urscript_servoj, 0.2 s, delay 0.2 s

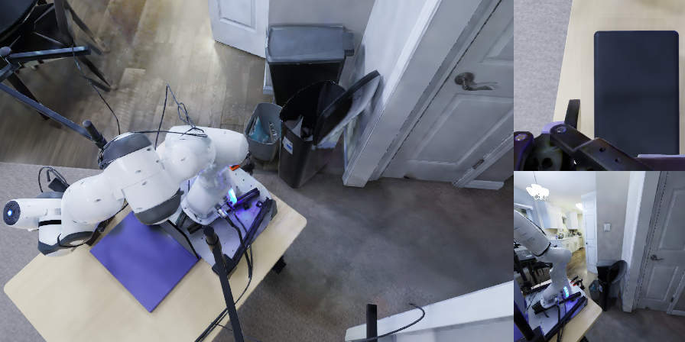R joints 32 -40 119 -126 27 128 -55, -394 268 83, 34 5 -94, 16 -99 0, 88. Camera -347 -490 1360, 34 28 -90, 64 -77 0
servoj([0.5525, -0.6910, 2.0841, -2.2058, 0.4626, 2.2293, -0.9672])
rq_move(0)

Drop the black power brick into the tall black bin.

servoj([0.4796, -0.7437, 2.1695, -2.1854, 0.5047, 2.2722, -0.9812])
rq_move(1)
